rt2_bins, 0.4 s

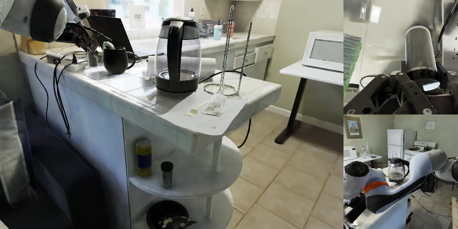R 714 556 70, 57 9 -82, -16 99 0, 43. Camera 28 -373 281, 75 50 -43, 57 -82 3

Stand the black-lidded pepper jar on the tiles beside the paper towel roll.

0 143 115 174 128 129 139 247
